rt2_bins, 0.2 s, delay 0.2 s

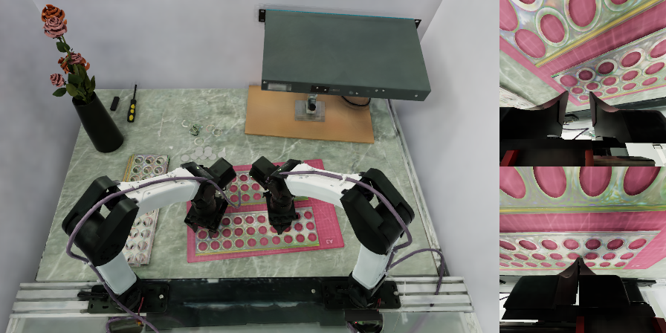R 186 -102 17, 1 -1 -100, 8 -100 1, 0. L 181 116 25, 3 -3 -100, -36 -93 2, 44. Camera -170 6 949, 52 -2 -85, -2 -100 1

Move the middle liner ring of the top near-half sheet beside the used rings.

0 128 128 128 128 128 128 255 129 127 127 128 128 128 123
